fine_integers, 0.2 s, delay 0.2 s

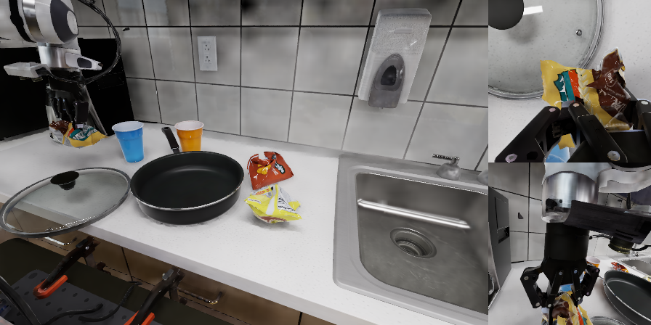R 445 357 126, -17 0 -99, 14 99 -2, 41. Camera 3 -312 370, 84 29 -46, 34 -94 1
44481,35737,12615,-2103,-29662,183,4080

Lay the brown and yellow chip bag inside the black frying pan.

42633,34365,13032,-1811,-29629,-180,4103
